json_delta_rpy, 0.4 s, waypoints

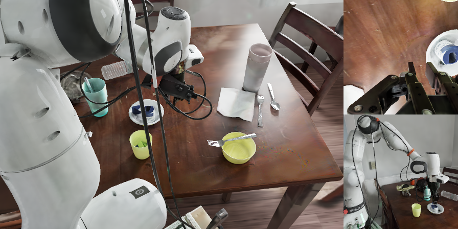R 394 -398 171, 10 -4 -99, 78 62 5, 23. Camera -212 -9 876, 57 -37 -73, -54 -84 1

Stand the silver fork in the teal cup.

{"arm": {"position": {"x": -69.7, "y": -77.5, "z": -14.0}, "rotation": {"roll": 10.1, "pitch": 10.5, "yaw": -23.8}}}
